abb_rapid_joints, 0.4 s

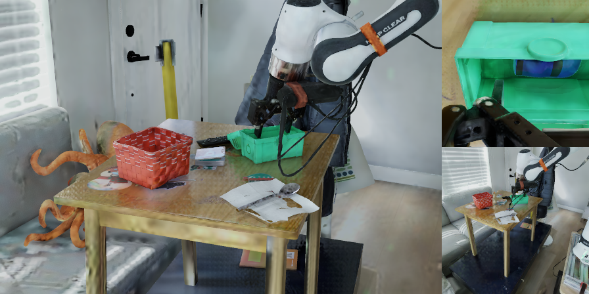R joints -5 -4 -1 -128 -22 137 57, 570 -100 61, 23 -26 -94, 74 68 -1, 77. Camera 300 1217 486, 27 -90 -33, -96 -29 0
MoveAbsJ [-4.8,-4.3,-0.9,-127.9,-21.9,137.1,57.0], vmax, fine, tool0;
g_MoveTo 76.5;

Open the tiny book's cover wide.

MoveAbsJ [-2.6,-8.2,2.0,-125.6,-26.7,130.6,49.3], vmax, fine, tool0;
g_MoveTo 76.1;
